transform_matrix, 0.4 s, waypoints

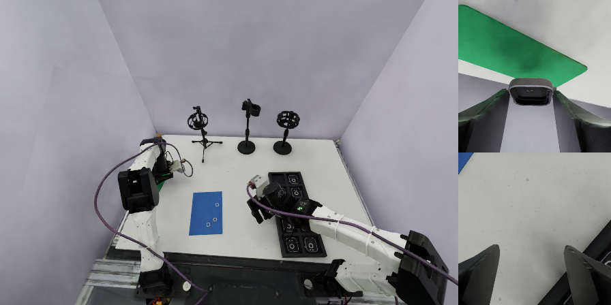R 249 -61 119, 54 44 -72, 63 -78 0, 63. L 429 431 57, -4 15 -99, -93 -37 -2, 43. Camera -77 43 832, 66 2 -75, 0 -100 -3
right matrix: 0.557 0.632 0.540 0.249 0.457 -0.775 0.436 -0.061 0.694 0.003 -0.720 0.119; gripper: 0.063
left matrix: 0.367 -0.929 -0.039 0.429 -0.918 -0.369 0.148 0.431 -0.152 -0.019 -0.988 0.057; gripper: 0.043

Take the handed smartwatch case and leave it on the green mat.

right matrix: 0.557 0.632 0.539 0.249 0.457 -0.775 0.436 -0.061 0.693 0.004 -0.721 0.118; gripper: 0.064
left matrix: 0.325 -0.944 -0.053 0.425 -0.933 -0.329 0.148 0.445 -0.157 0.002 -0.988 0.028; gripper: 0.000
